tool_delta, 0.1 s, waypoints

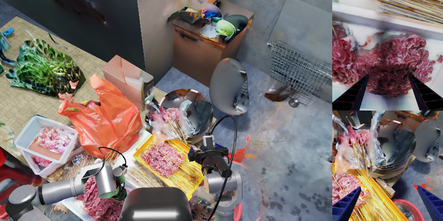R 160 1090 433, -14 62 78, 99 1 17, 103. L -232 1222 239, 1 100 1, 93 -1 -38, 75. Camera 1313, -1 87 49, 100 1 0

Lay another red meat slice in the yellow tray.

L473491524500499500501
